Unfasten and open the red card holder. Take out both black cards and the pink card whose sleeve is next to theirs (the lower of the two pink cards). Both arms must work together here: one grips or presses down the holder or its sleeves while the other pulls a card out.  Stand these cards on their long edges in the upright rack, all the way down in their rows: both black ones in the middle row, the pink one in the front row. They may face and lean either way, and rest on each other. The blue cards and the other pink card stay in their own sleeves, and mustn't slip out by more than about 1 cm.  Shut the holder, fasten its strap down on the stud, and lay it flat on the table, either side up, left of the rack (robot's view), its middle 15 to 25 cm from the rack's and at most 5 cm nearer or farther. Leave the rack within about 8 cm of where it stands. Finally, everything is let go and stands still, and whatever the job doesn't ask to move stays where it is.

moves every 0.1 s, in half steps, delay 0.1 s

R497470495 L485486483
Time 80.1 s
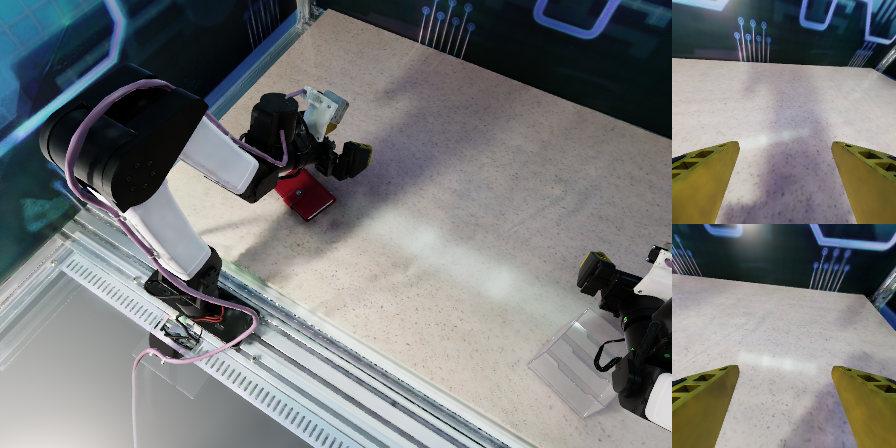C561 R615657318538542583592496460096 L507654383576538554563481425096

R493442489 L473472466499500502500
R491414488 L463462454499500504500
R480408478493502506500 L450476451494500518500
R469424467481504515500 L435510449486500533500
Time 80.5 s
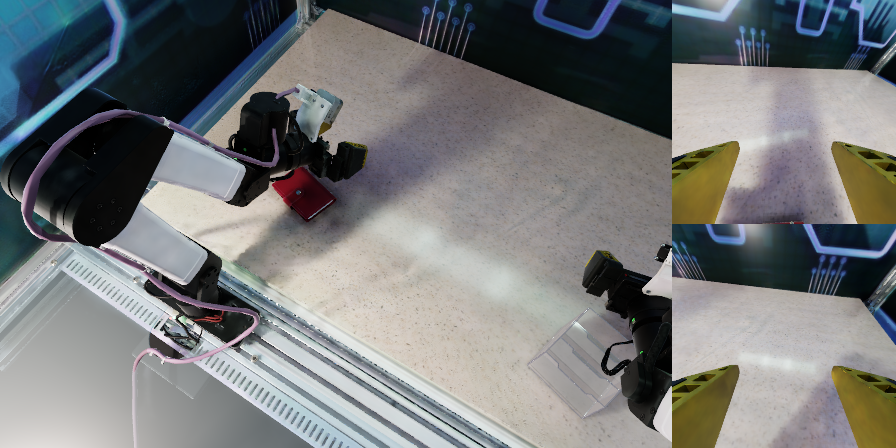C561 R614648315538541583592496460096 L503646378576536555563483424096

R449454447467506525500 L421546442477500547500
R439484431457508532500 L414562440472502553500
R455512439460510527500 L437554455476502543500
R457516431458512528500 L437546455480502542500
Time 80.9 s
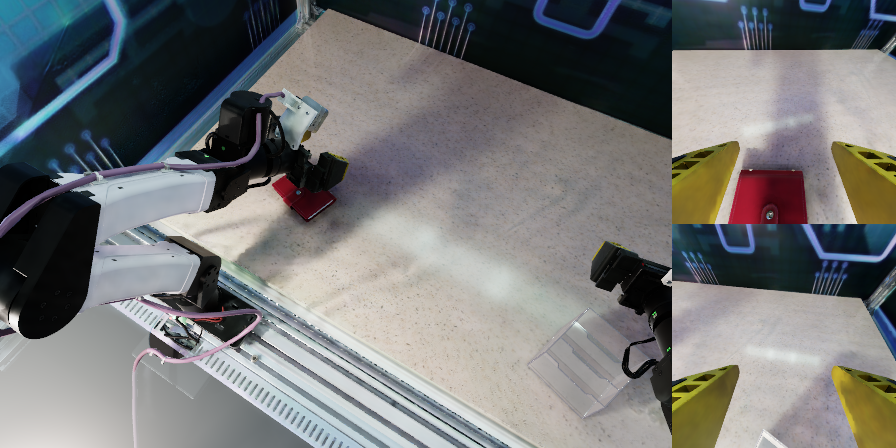C561 R606638310532553578592502461096 L493652370567555550566487426096

R454508425456514528500 L435532455482504542500
R464492441468512519500 L447512470492502533500
R461478438470512518500 L440510468491502536500
R456484427464514522500 L434516461488504540500
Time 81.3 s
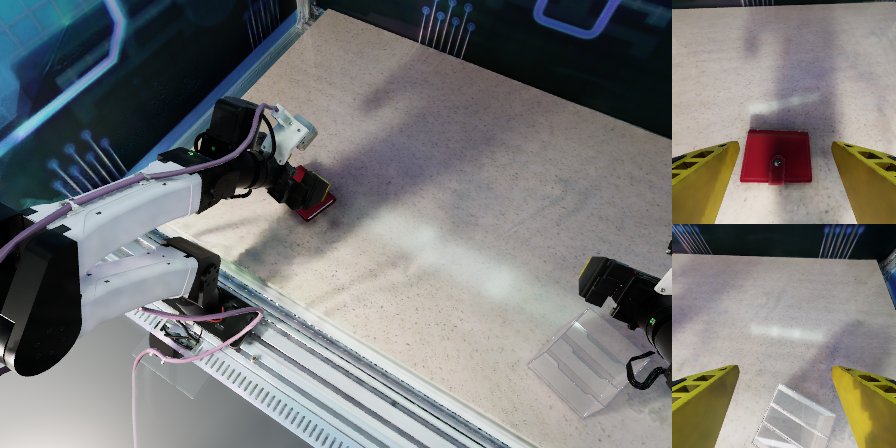C561 R598640301525572564590507457096 L484657363555571544567493426096

R464484439472512518500 L444510469492502531500
R463480437473512517500 L464502480495502522500
R466484434471512516500 L481498490499502513500
R463480437471510516500 L489490499502502508500
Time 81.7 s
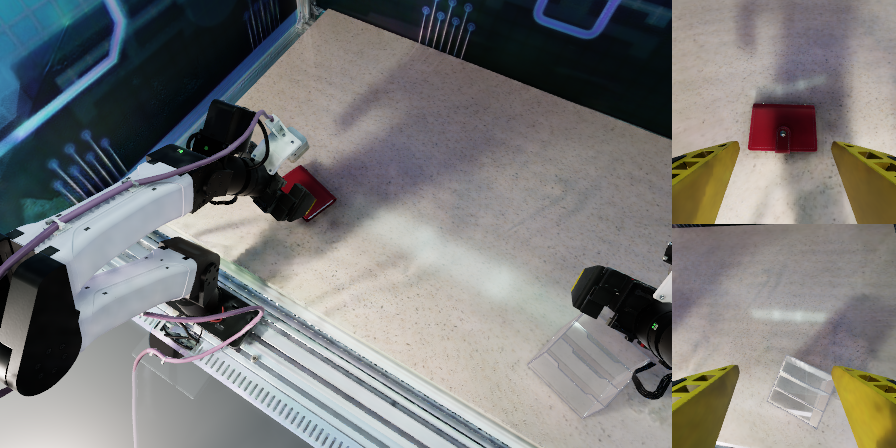C561 R592639295520582555588510454096 L479660360548578540568497426096

R475480453480508509500 L495484503
R480486456481508507500 L498482507
R483490457481508507500 L500482506
R482484461483508506500 L500488506
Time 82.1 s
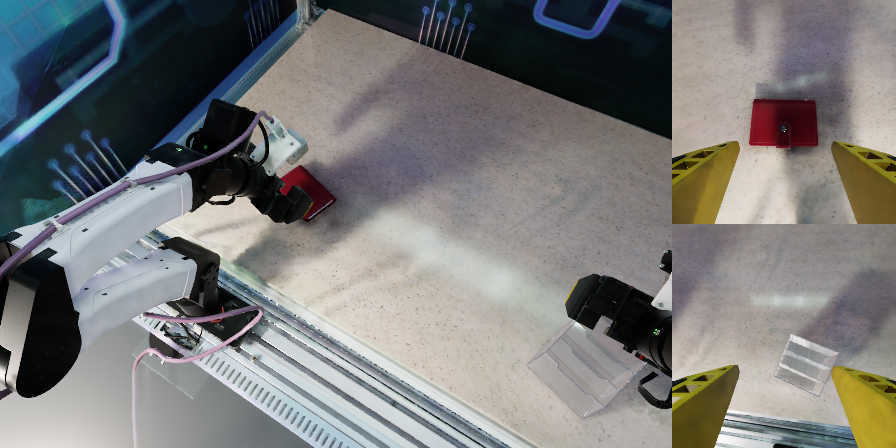C561 R588637290515587546587511452096 L478658360547578541567499426096

R485482467487506505500 L499494502
R488486470486506504500
R489488472486506504500
R487488474486504504500
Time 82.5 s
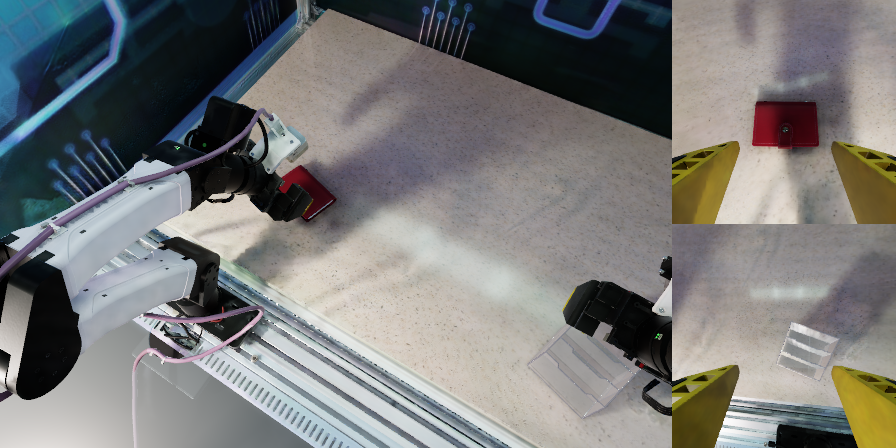C561 R586636287513590542585512449096 L478658360547578541567499426096

R489488474488504503500
R492488477490504503500
R495490481492504502500
R496488486
